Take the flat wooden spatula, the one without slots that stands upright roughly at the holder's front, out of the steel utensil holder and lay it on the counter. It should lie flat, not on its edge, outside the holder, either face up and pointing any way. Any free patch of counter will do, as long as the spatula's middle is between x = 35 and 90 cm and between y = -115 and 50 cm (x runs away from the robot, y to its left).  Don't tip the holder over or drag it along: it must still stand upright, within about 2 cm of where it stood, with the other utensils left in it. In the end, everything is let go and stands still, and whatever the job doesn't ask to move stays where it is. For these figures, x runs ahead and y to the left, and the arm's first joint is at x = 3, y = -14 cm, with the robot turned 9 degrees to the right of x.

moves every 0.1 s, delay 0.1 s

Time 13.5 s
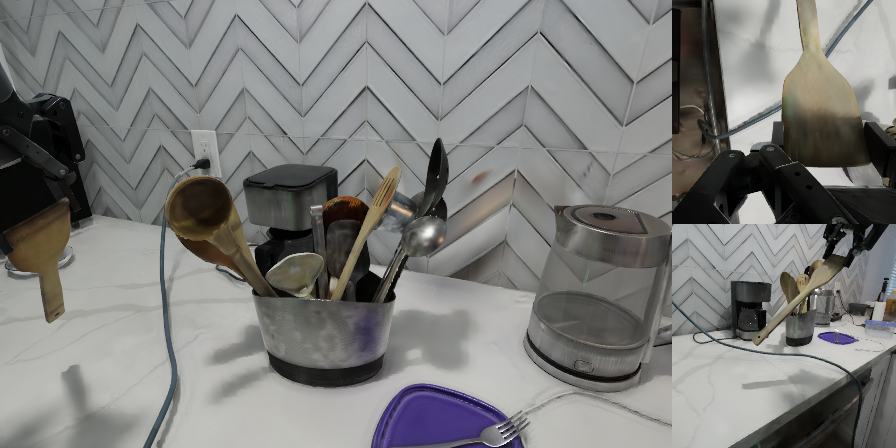C522 R429535334495595532545474585060e347497231

R469526522505506514490
R476521520505505511490
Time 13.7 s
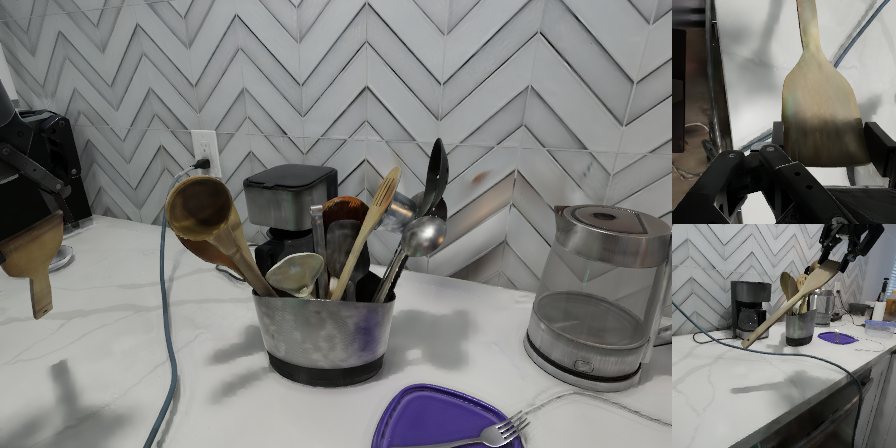C522 R423540337487593534549476584060e347498230

R477523521505505511490
R476524522505506511490
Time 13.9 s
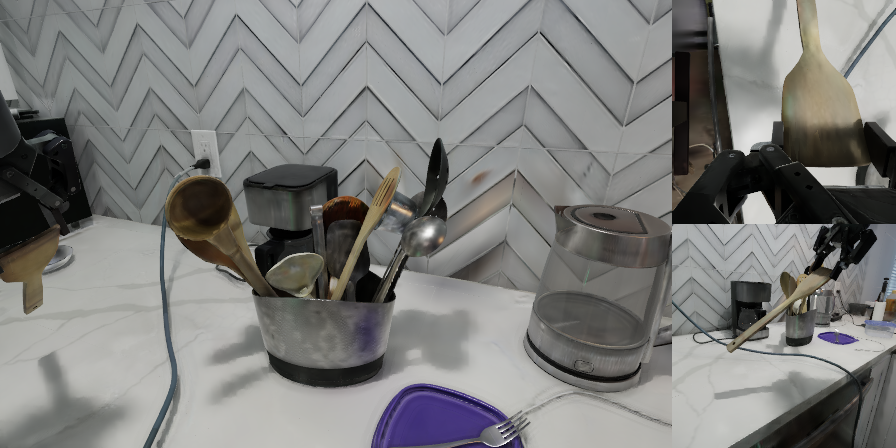C522 R421543339483592536550477583060e348498229

R473527525505506512490
R478523521504506510490
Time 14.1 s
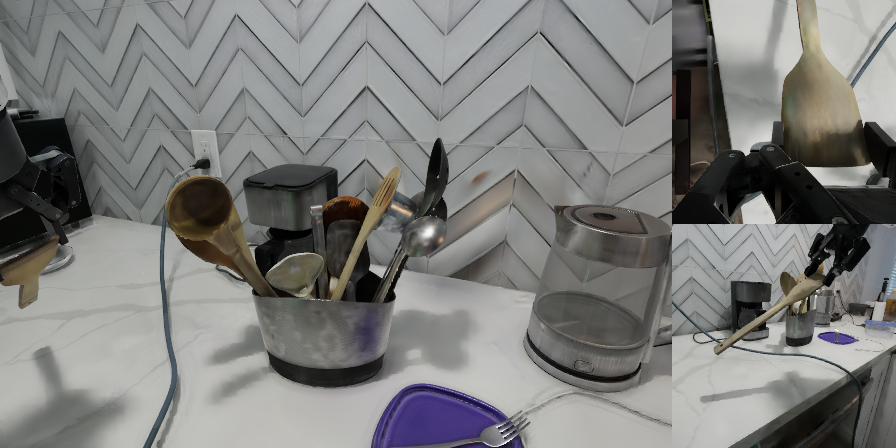C522 R416548342477589539553478582060e349498229

R478524522503505510490
R478526523504506511490
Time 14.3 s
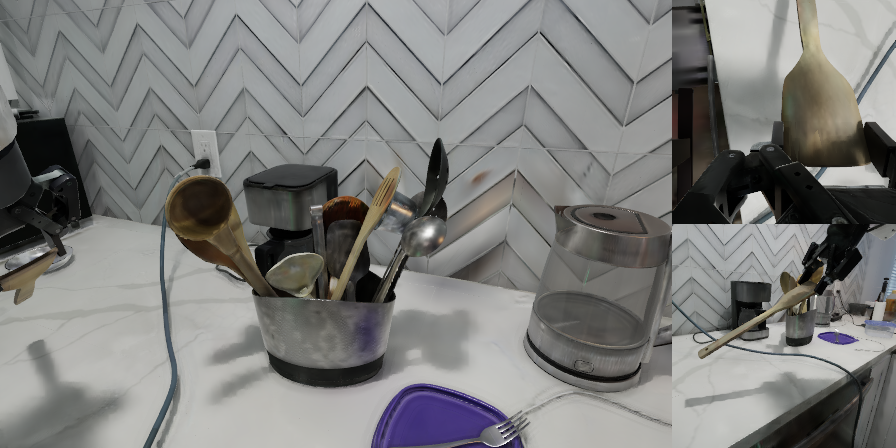C522 R413551344473587541555479581060e349498228

R476529526504506513490
R481525522503505511490
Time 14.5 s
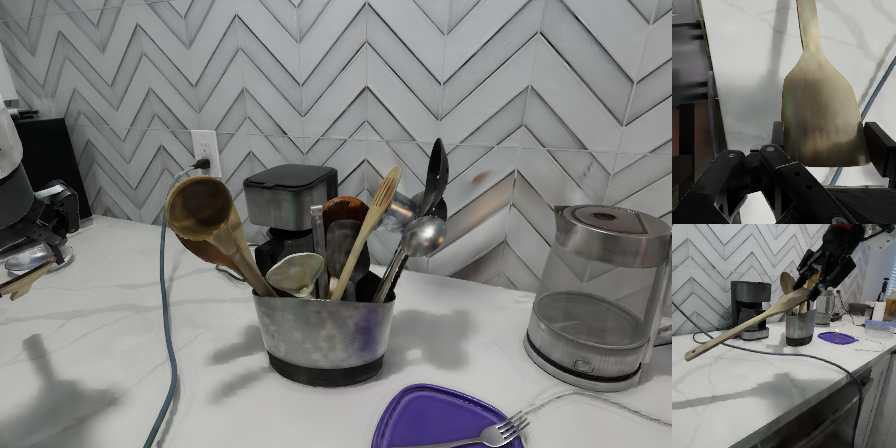C522 R409556348468584544558481579060e350497228

R482527523503505511490
R482528525503505512490
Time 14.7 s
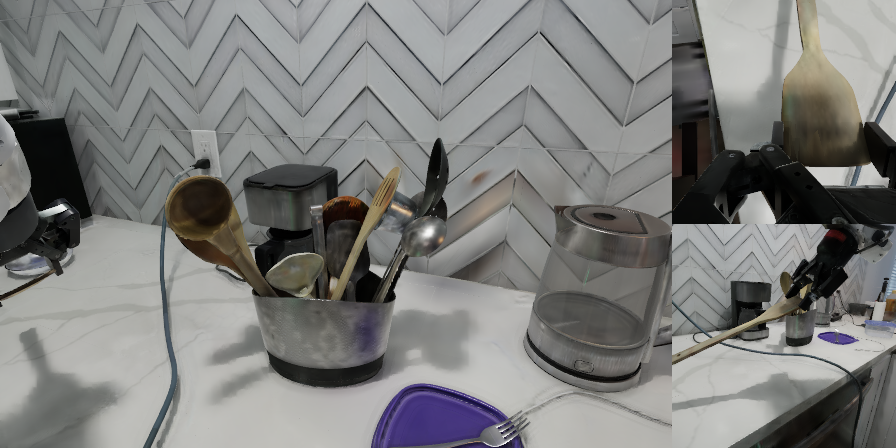C522 R406560350464581546560483578060e352497228

R480532527504505513490
R484527523503503510490
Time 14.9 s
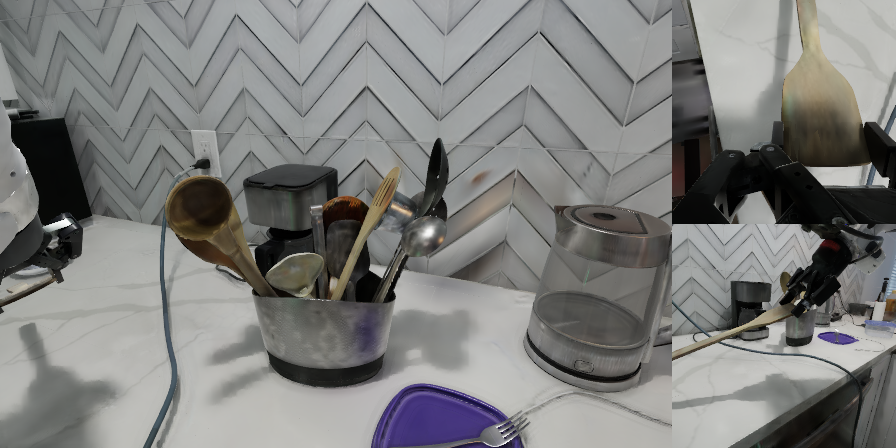C522 R403563352460578548563485576060e353496228

R485530523503503510490
R486531524504503510490
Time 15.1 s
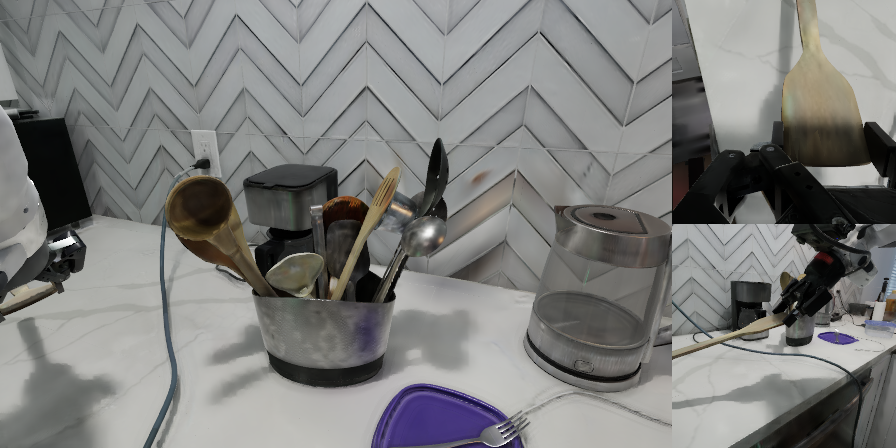C522 R400568355456575550565488575060e356494229

R484535526505503512490
R488530522504502509490
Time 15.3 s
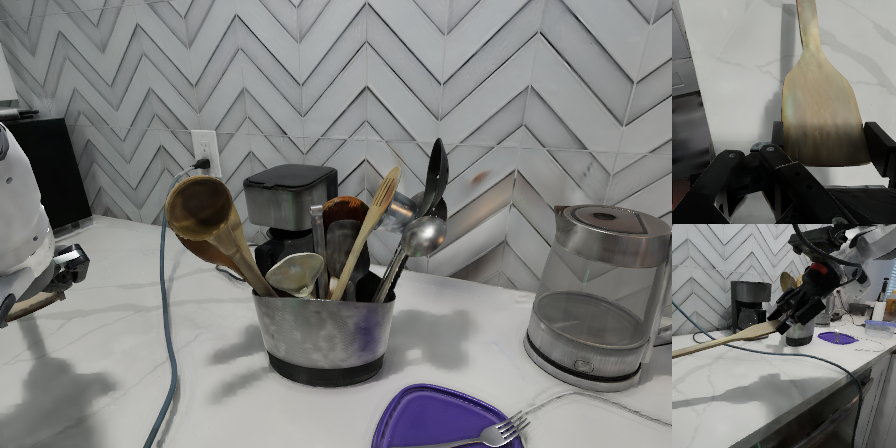C522 R397572358453571553567490574060e359493231

R489533521503502510490
R490534522504502511490
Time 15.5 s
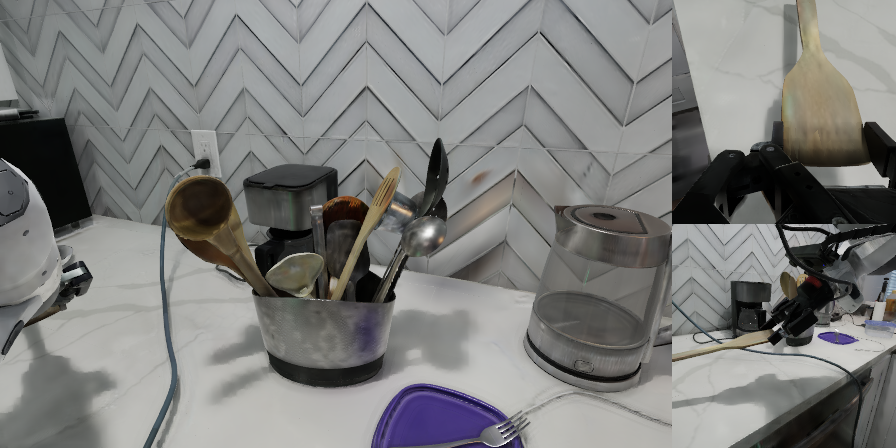C522 R395578360450567554568492573060e362490233

R489538524505502512490
R492533521504502510490
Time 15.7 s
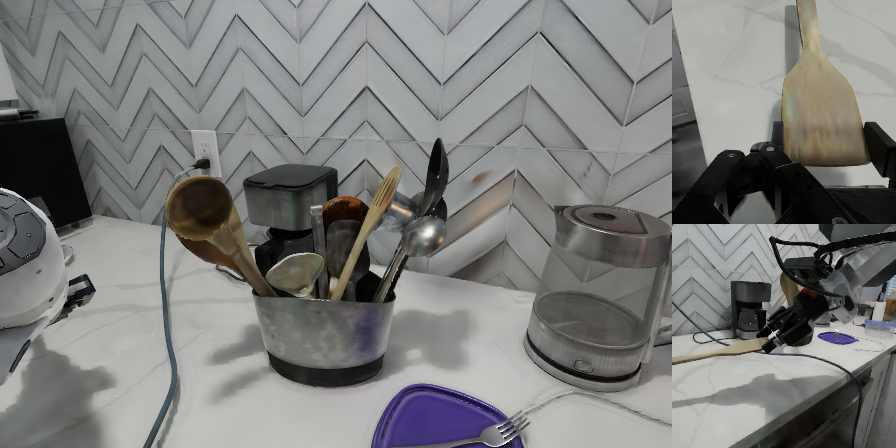C522 R392583363446561557570495571060e367488238

R494536521503502508490
R495536521502502506490
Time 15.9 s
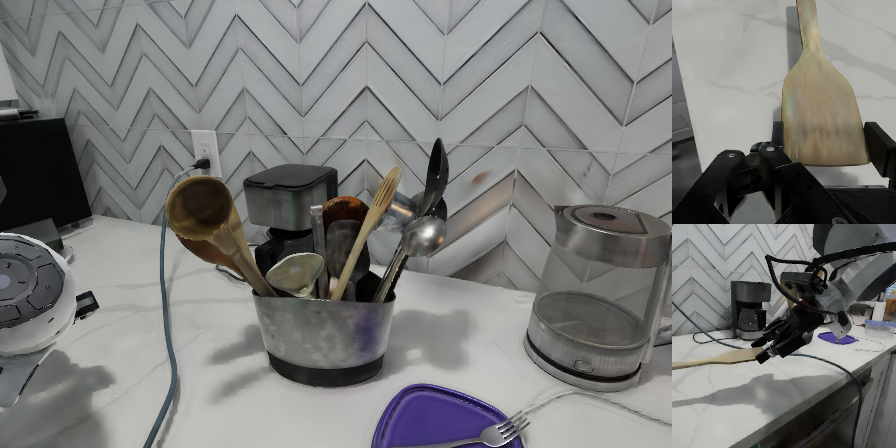C522 R390588364444558558570497571060e370486242

R495535521502501505490
R498528519502501504490
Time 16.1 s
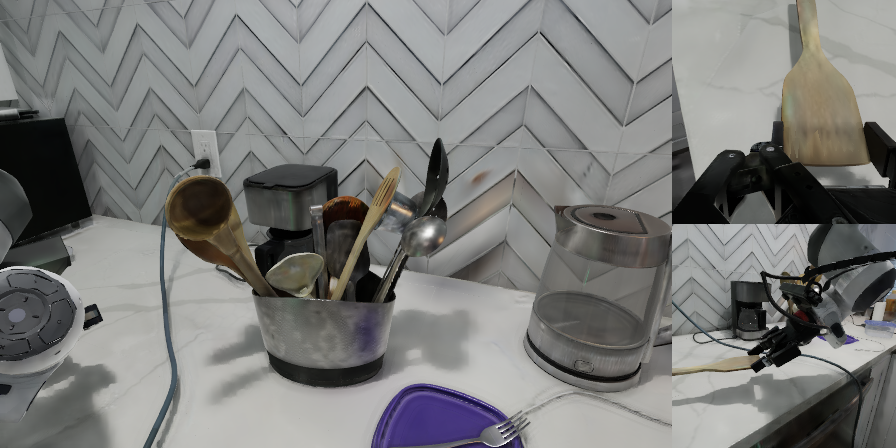C522 R389593366442556560571499570060e374485248

R500525518
R502520519
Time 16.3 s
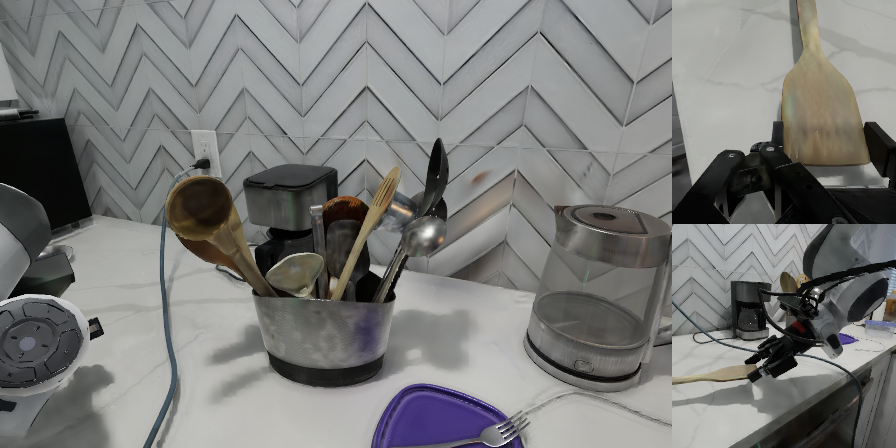C522 R387598367441554560571500570060e377484253

R503517518
R503513517
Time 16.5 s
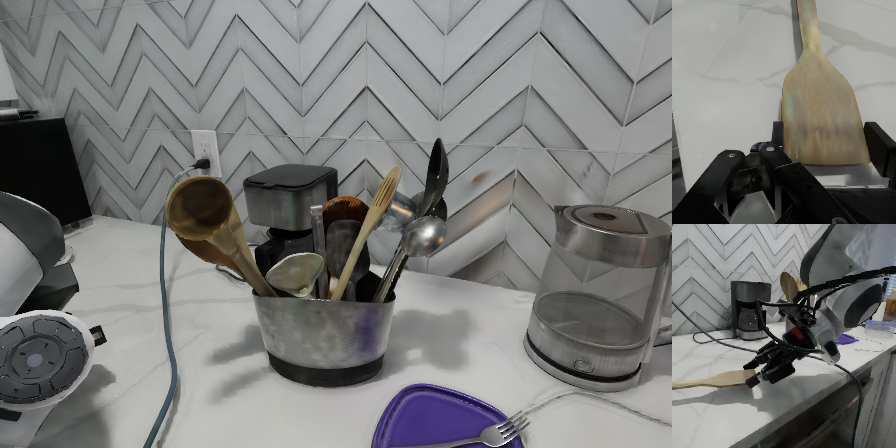C522 R387601368441553560572501570060e379483256

R503511517
R503510516
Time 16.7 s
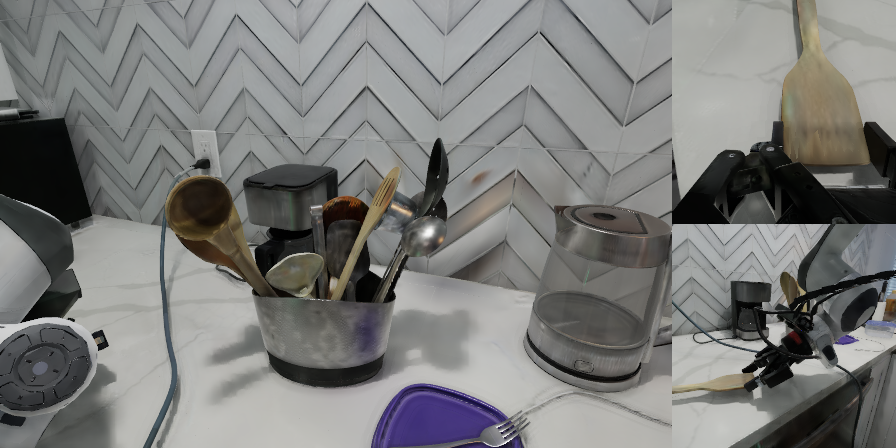C522 R386603368441553560572501570060e380483259

R503509515
R504507514
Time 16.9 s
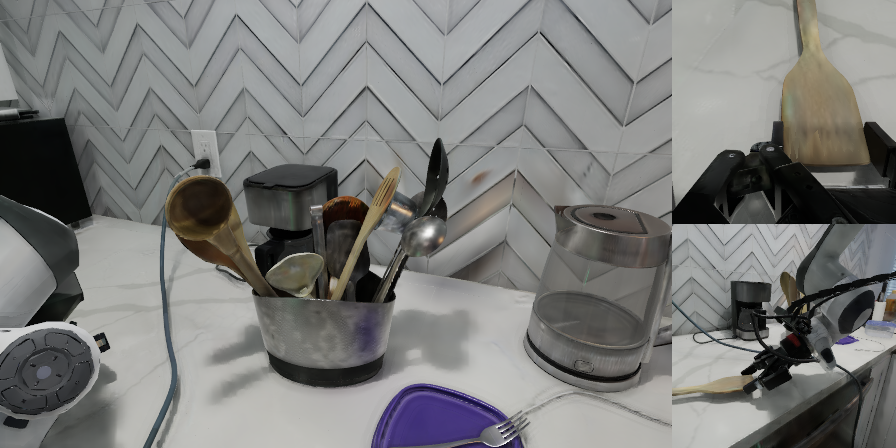C522 R386605369441553560572501570060e382483262

R504507514
R503507514
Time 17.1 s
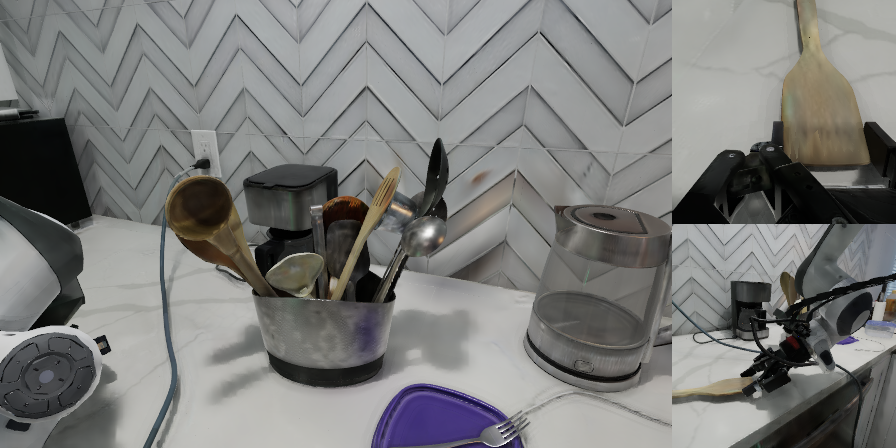C522 R386606369441553560572501570060e382483263

R503506514
R503504513
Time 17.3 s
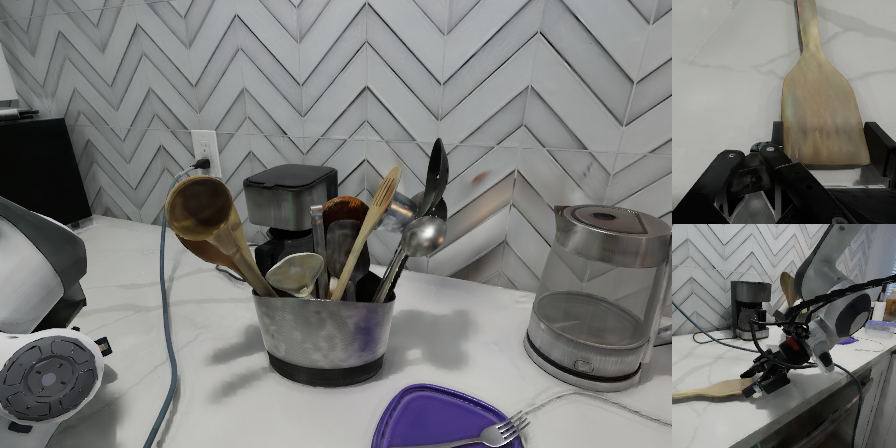C522 R386607369441553561572501570060e383483264

R503502513
R504500513
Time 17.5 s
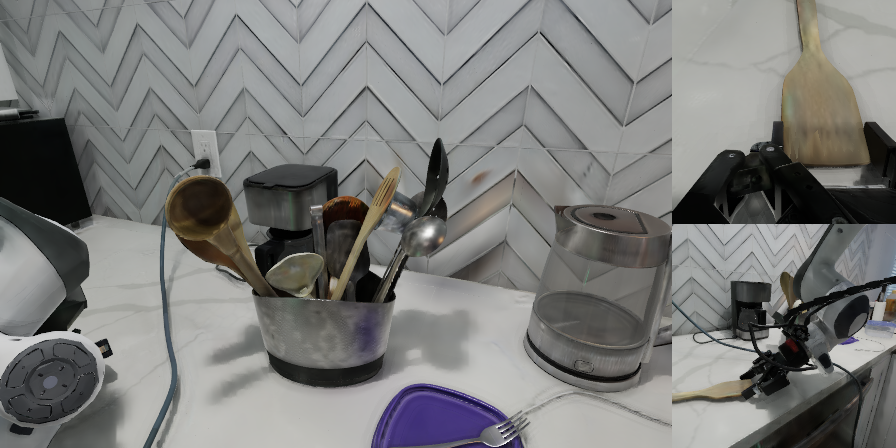C522 R386608370441553560572501570060e383483265

R504499512
R503500510
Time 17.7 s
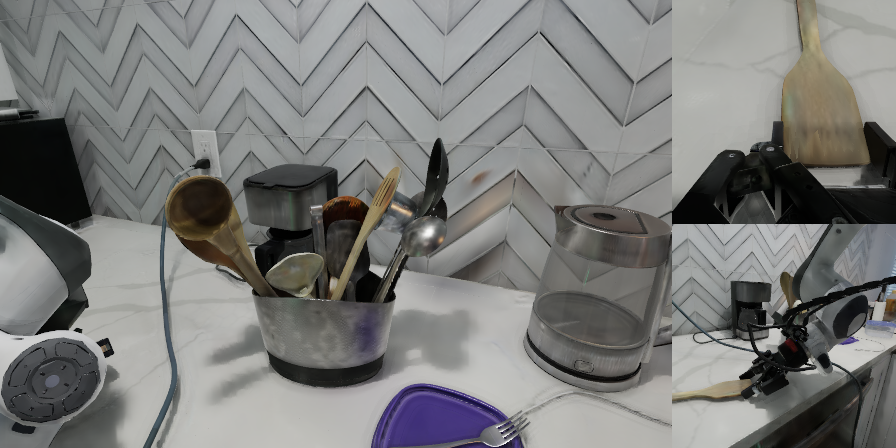C522 R386608371441553561572500570060e383483266

R502501507
R500501503
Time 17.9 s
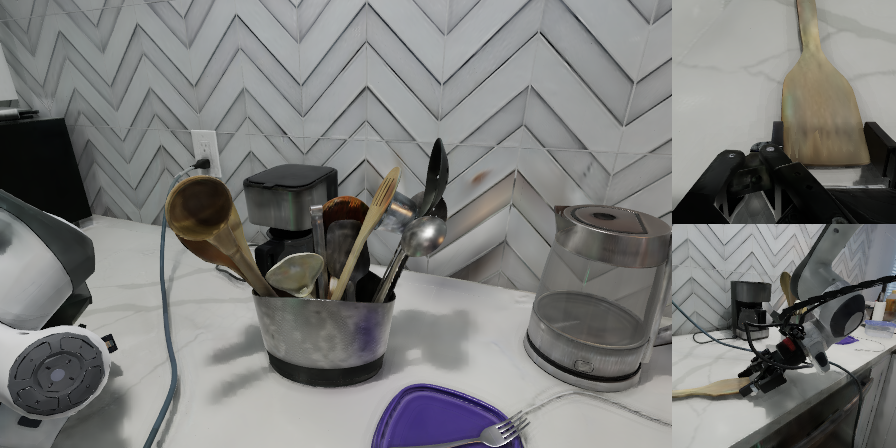C522 R387607372441553561572500570060e384483267

hold
hold
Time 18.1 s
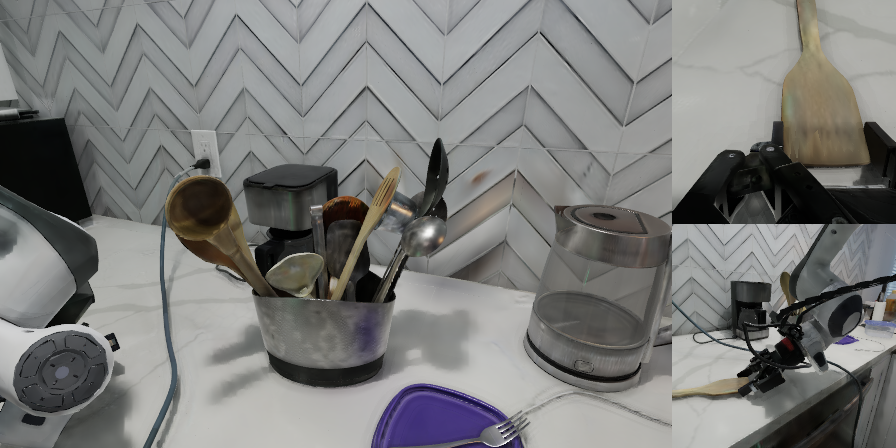C522 R387608373441553561572500570060e384483268

hold
hold
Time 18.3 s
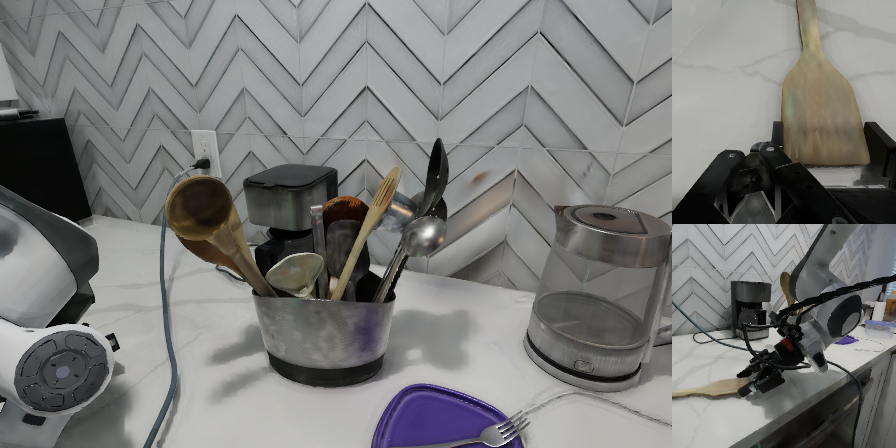C522 R387608373441553561572500570060e384483268

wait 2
R500499499500500500527
R500499499500500500527
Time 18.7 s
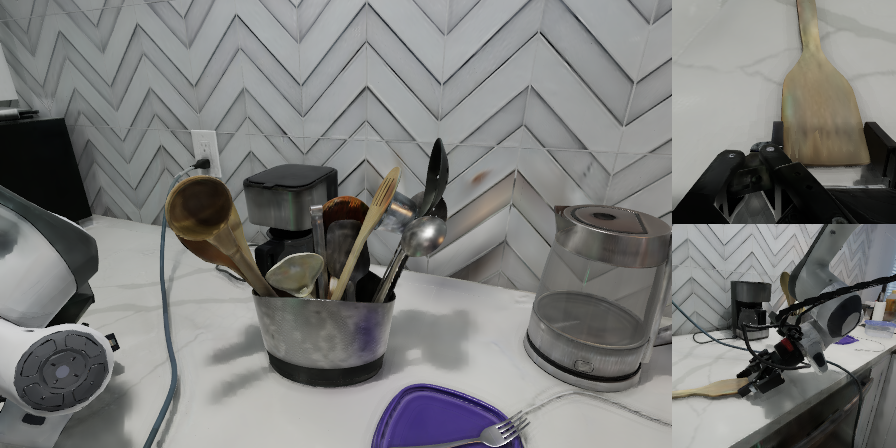C522 R387608373441553561572500570060e384483268

R500499499500500500527
R500499499500500500526
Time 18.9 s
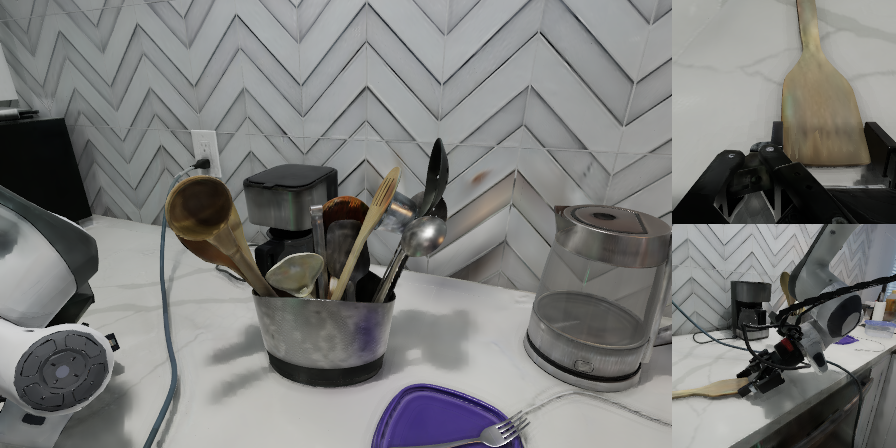C522 R387608373441553561572500570065e384483268

R500499499500500500517
R500499499500500500508
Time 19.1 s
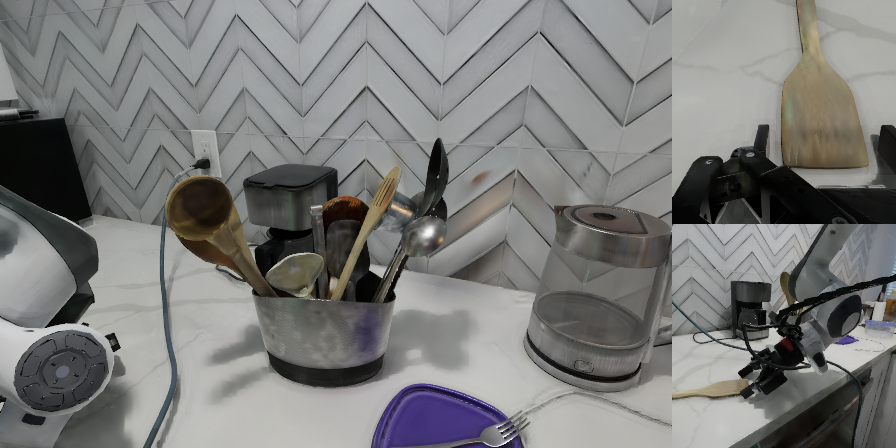C522 R387608373441553561572500570083e384483268

hold
hold
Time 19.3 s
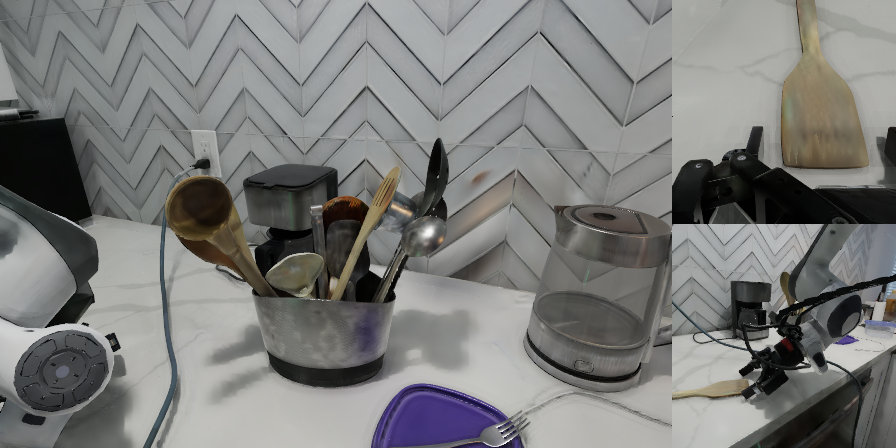C522 R387607373441553561572499570086e384483267

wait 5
R501490498
R502480497
R506460492
R510443487
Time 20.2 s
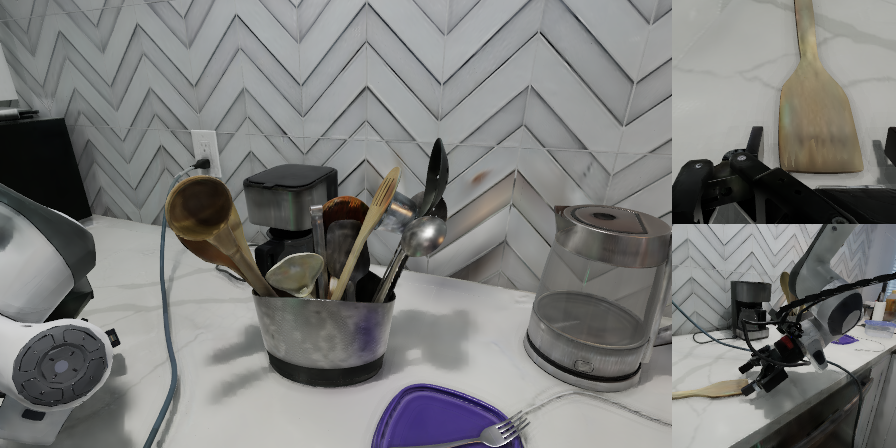C522 R387605373441553561571499570086e383483265

R513430482
R514422477
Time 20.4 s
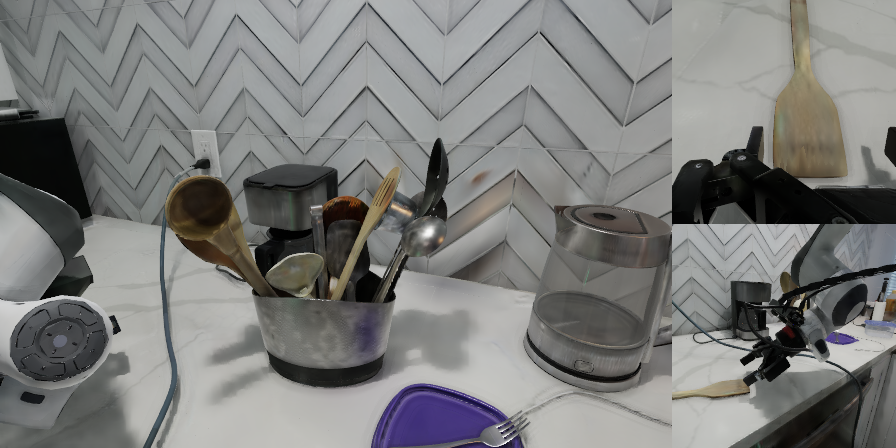C522 R389598373442554560571498570086e380483259

R508442479
R502465482
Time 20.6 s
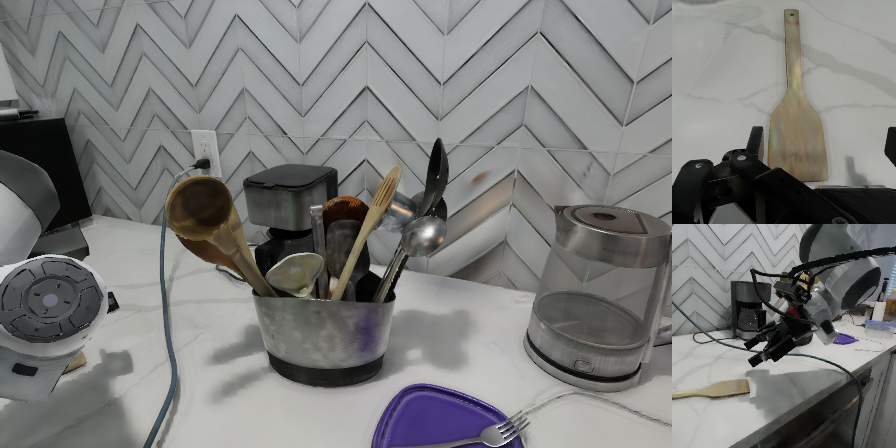C522 R393585371443555561572497570086e374485248

R497487486499500503500
R495499490498499504500
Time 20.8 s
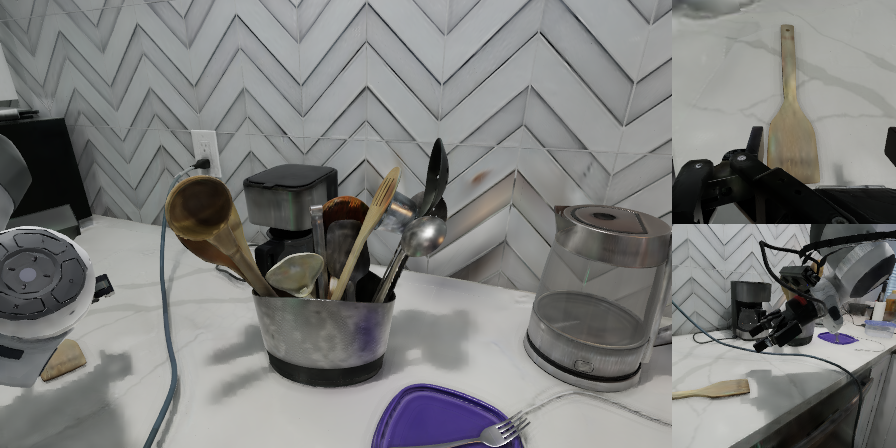C522 R393581370444554562572496569086e372486244

R497502493497498504500
R498501495497498504500
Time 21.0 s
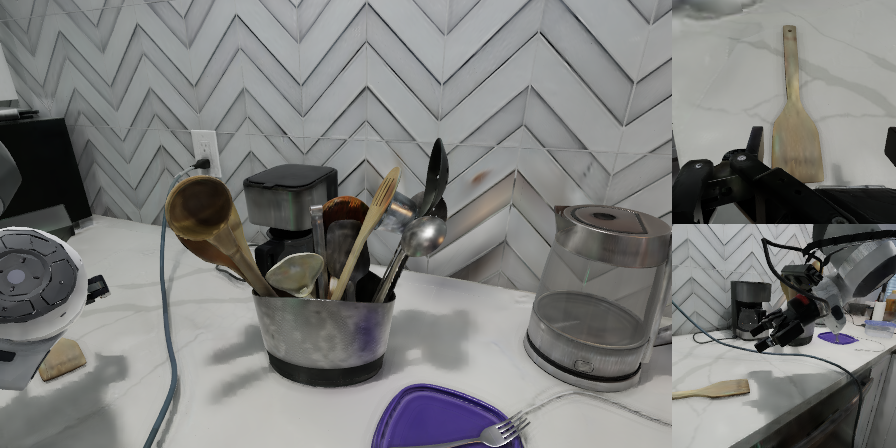C522 R392582368443554562572497569086e371486242

R500500497498499503500
R501499500
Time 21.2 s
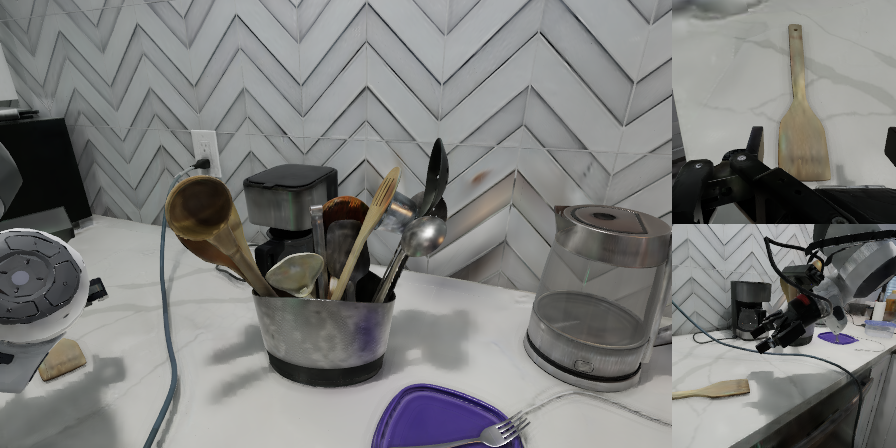C522 R392582367442554561572499570086e371486242

hold
hold
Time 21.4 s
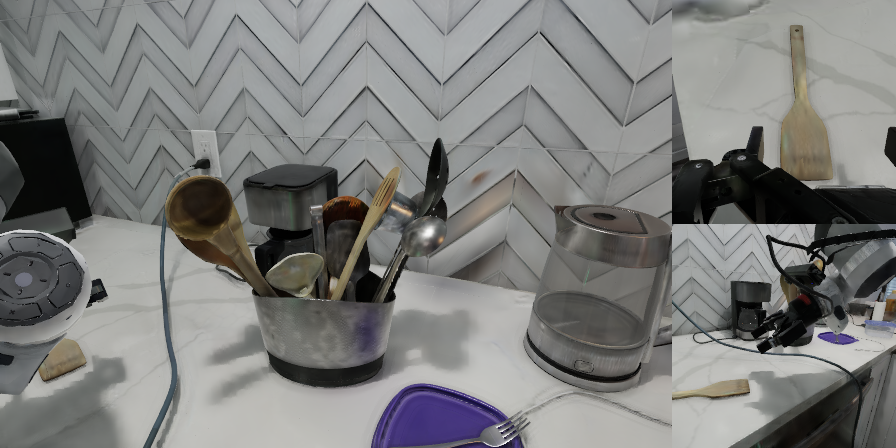C522 R392581367441554561572500570086e371486242

R501500502
R501500503
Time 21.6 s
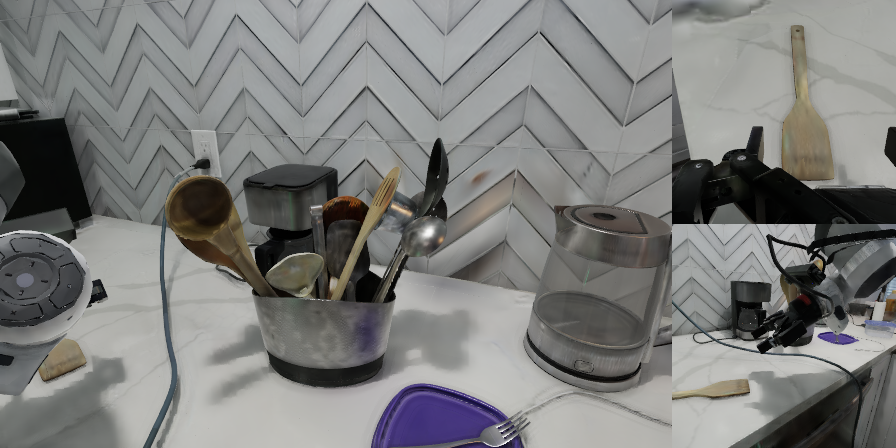C522 R392582367441554561572500570086e371486242

R501499503
R501499502
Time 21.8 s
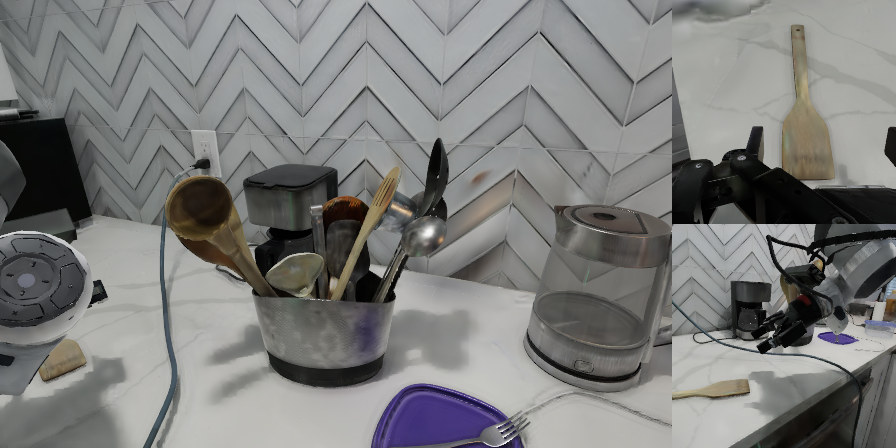C522 R392582367441554560572500570086e372486242

hold
hold
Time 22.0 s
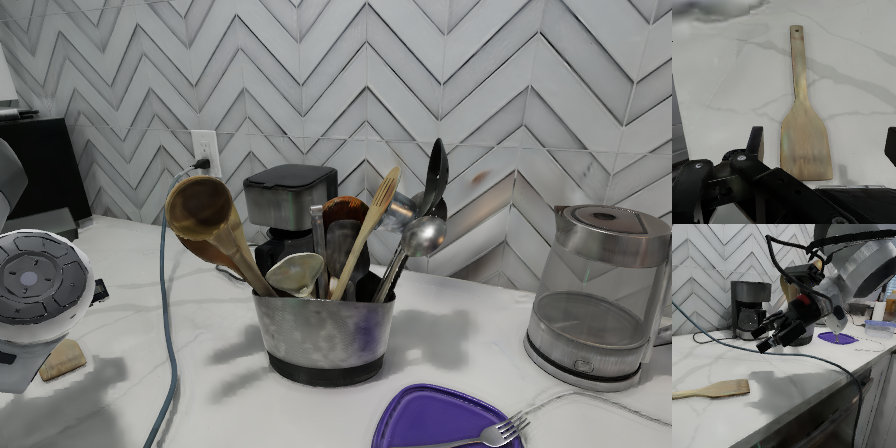C522 R392581367441554560572500570086e372486243

hold
hold
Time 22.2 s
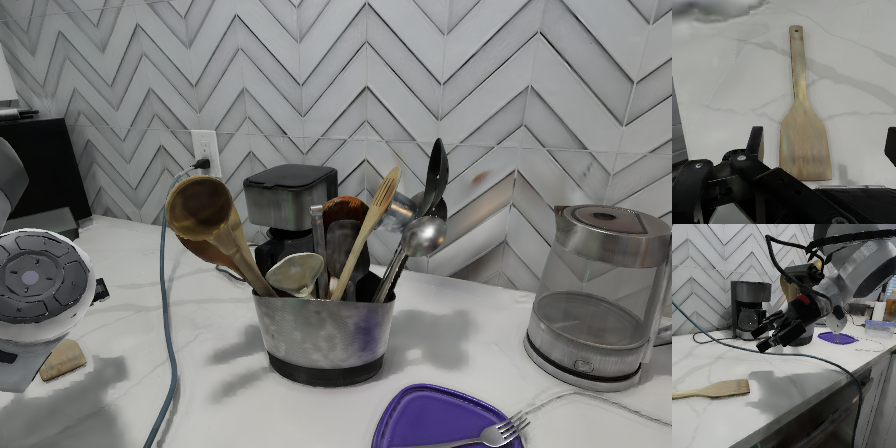C522 R392581367441554560572500570086e372486243

hold
hold
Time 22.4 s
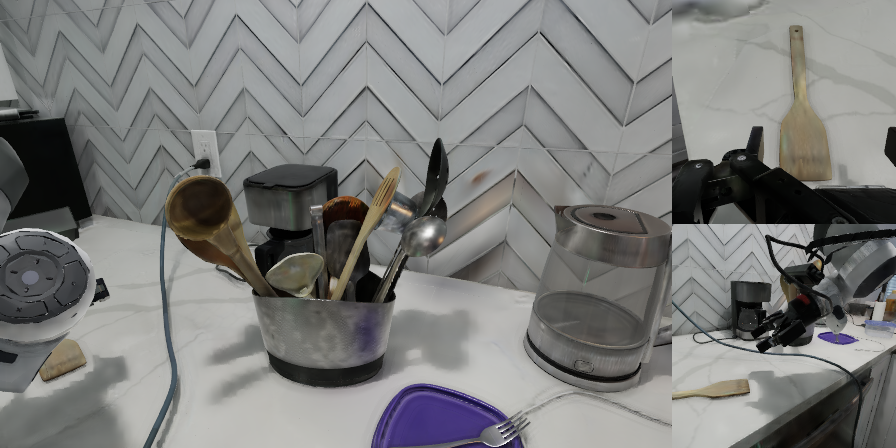C522 R392581367441554560572500570086e372486243

hold
hold
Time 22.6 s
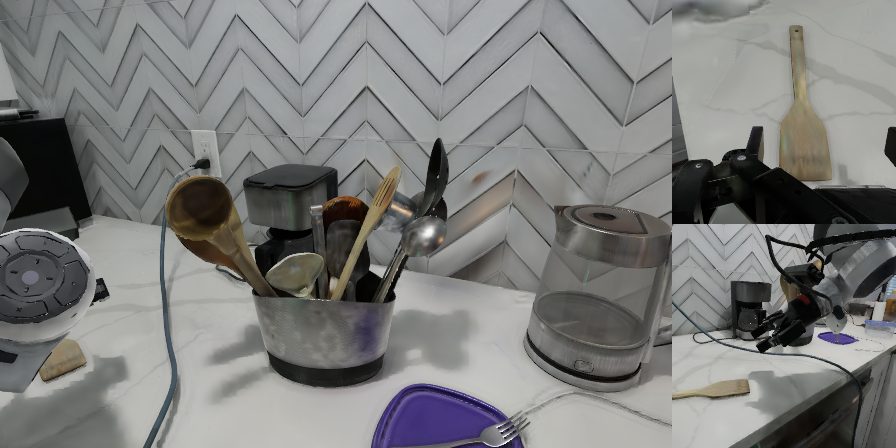C522 R392581367441554560572500570086e372486243

hold
hold
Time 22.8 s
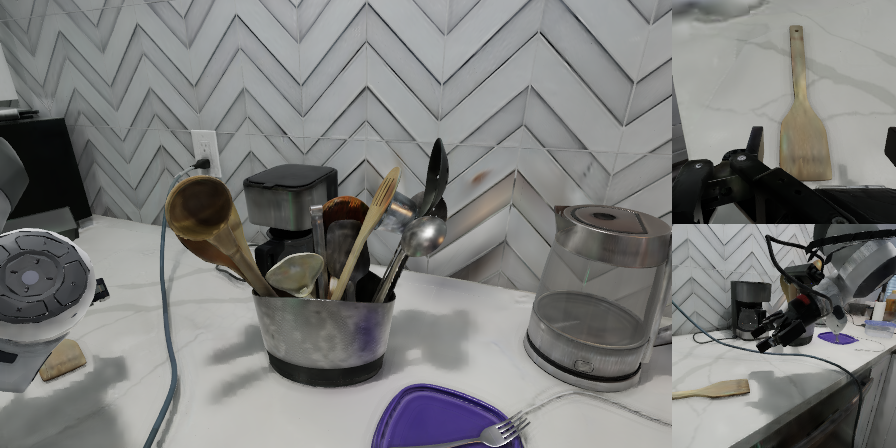C522 R392581367441554560572500570086e372486243

hold
hold
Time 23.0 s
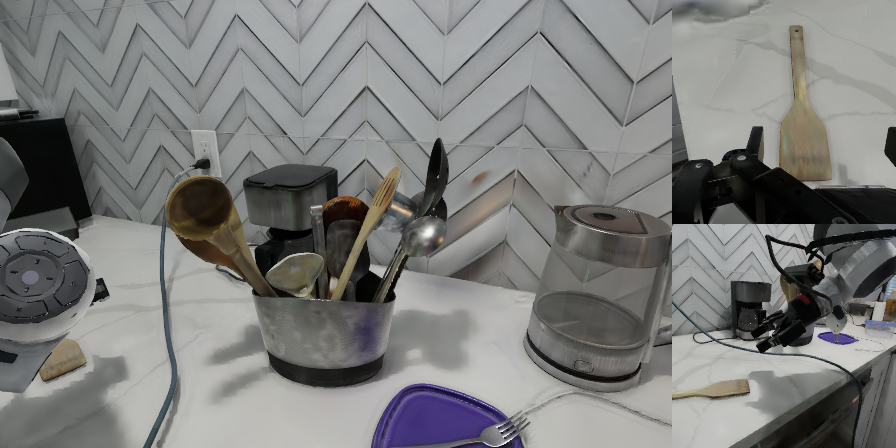C522 R392581367441554560572500570086e372486243

hold
hold
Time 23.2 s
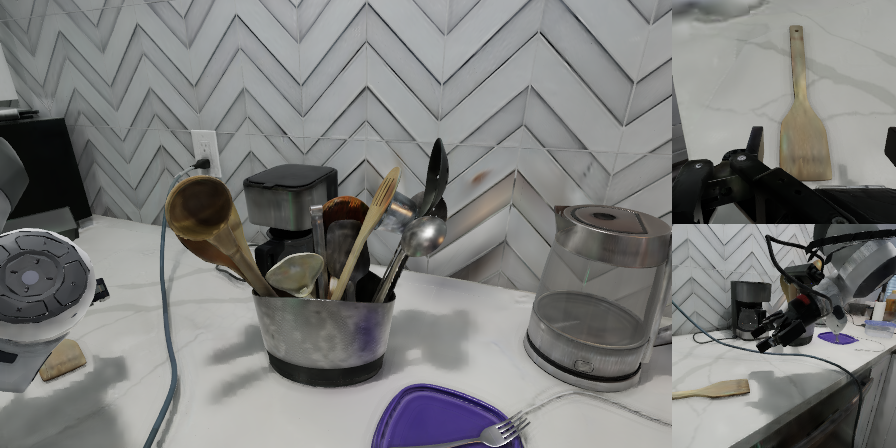C522 R392581367441554560572500570086e372486243

done
